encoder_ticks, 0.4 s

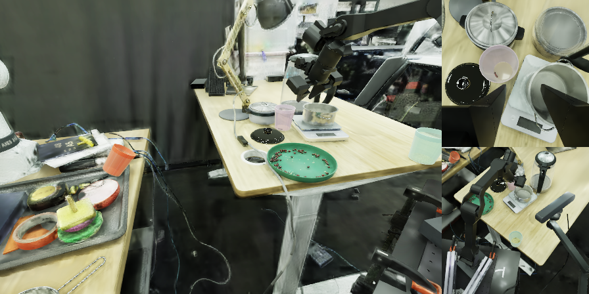R joints 15 120 109 -51 5 1, 502 116 128, 48 3 -88, 20 -98 7, 48. Camera -156 554 337, 86 -18 -48, -21 -98 -2
2215,3411,3291,1466,2105,2058,48

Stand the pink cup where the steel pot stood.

2308,3481,3387,1464,2238,2348,86
